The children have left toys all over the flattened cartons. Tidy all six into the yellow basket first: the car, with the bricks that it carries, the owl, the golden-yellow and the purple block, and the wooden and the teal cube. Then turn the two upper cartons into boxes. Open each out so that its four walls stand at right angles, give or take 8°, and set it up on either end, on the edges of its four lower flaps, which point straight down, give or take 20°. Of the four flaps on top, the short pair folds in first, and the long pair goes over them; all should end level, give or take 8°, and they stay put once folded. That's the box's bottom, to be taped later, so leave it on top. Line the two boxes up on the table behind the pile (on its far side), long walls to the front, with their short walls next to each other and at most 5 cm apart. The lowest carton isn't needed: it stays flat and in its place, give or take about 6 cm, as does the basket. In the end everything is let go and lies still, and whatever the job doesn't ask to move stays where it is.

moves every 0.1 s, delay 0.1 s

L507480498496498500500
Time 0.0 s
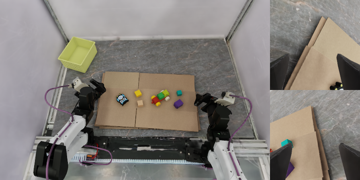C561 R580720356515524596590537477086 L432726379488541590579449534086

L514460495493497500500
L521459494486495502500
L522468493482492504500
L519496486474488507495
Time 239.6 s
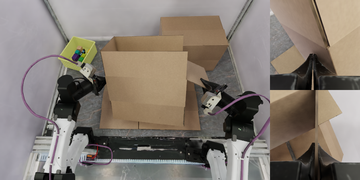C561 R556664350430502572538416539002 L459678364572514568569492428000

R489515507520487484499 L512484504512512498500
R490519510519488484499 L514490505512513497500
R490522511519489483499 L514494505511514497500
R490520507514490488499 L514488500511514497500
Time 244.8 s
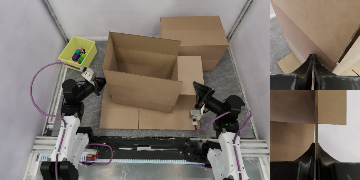C561 R556685357425504566494400499002 L456691372570509571572497430000

R506522503494513501499 L502491496505507500500
R507522504493514501499 L501492497505506501500
R507521505493514501499 L500492497505506501500
R508521505493515501499 L500492497505505501500
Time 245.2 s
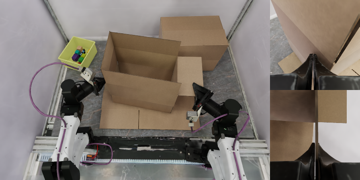C561 R555685356429504570493400498002 L455690372570508571571497430000

R510521506493513501499 L501492497505505501500
R511521507494511501499 L502492497504505501500
R512521507494509501499 L503492497504506501500
R511520507494508501499 L503493497504505501500
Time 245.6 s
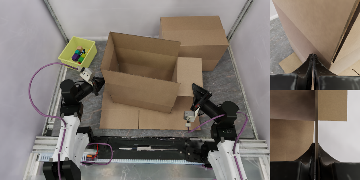C561 R554685355433504574494400500002 L455690371570508571571498429000

R510520506495508501499 L502493498504505501500
R509519506495507501499 L501493498504504501500
R508518505495506500499 L501494498503503501500
R507517504494505499499 L501494499503502501500
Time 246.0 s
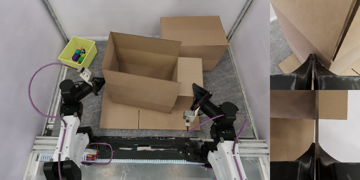C561 R555685355434503575495400499002 L455689371572507569569499428000

R506516504494504499499 L500496500
R505516503494503499499 L500496501
R505516503494503499499 L499497501
R504516503494502499499 L499497501
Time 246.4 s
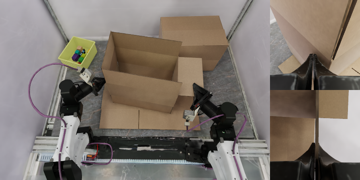C561 R556686356436503577495400500002 L455688370574506567567501426000

R504515502494502499499 L499497501
R504514502495502499499 L499498502
R504514502495502499499 L499498502
R503514502495502499499 L499499502
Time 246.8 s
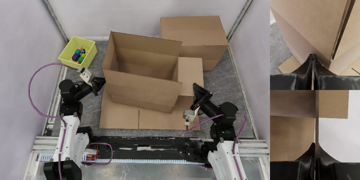C561 R556686356436503577495400500002 L456688370574505567567501426000

R503513502495502499499 L498500502
R503513502495501499499 L498501502
R503513502496501499499 L498502502
R503513502496501499499 L498502502
R503513502496501499499 L498502502
R503513502496501499499 L498501502
R503513502496501499499 L498501502
R502513501496501499499 L498502502
R503513501495501499499 L498501502
R501506501498500500540 L496501503
